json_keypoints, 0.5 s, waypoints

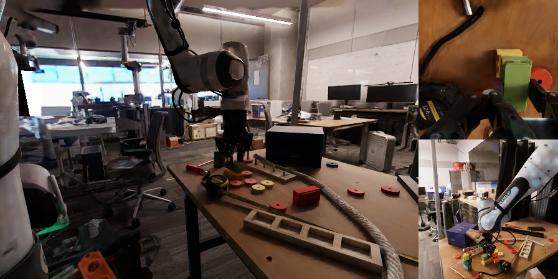R 535 119 52, 0 1 -100, 100 -9 0, 32. Camera 78 -308 255, 63 75 -20, 77 -64 -3
{"arm": {"points": [534.6, 117.7, 171.7, 509.3, 121.4, 51.6, 560.7, 116.5, 51.7]}}

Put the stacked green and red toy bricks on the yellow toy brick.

{"arm": {"points": [531.1, 120.3, 167.2, 521.5, 122.6, 47.2, 541.7, 120.7, 47.3]}}
